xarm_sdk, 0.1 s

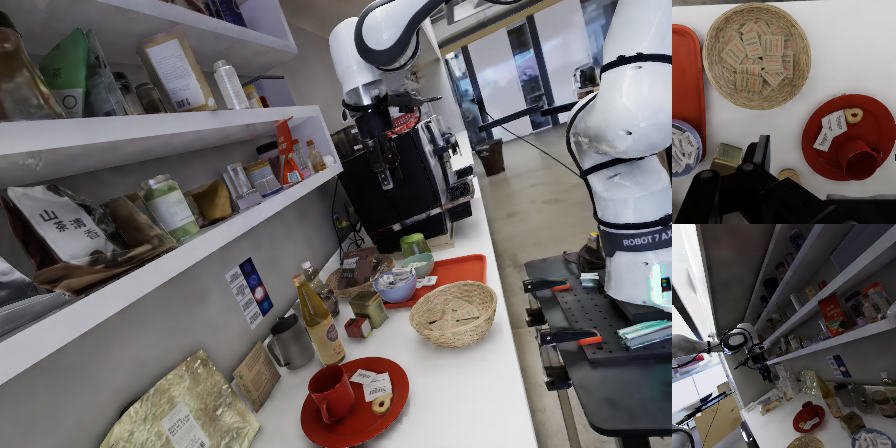R 407 15 429, 2 8 -100, 6 100 8, 88. Camera 236 756 552, 40 -89 -20, -88 -31 -37
arm.set_servo_cartesian([406.7, 15.0, 429.1, 175.6, 0.7, 176.6])
arm.set_gripper_position(850)

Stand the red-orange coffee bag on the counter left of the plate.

arm.set_servo_cartesian([413.9, 8.1, 435.9, 175.6, 2.7, 175.6])
arm.set_gripper_position(669)
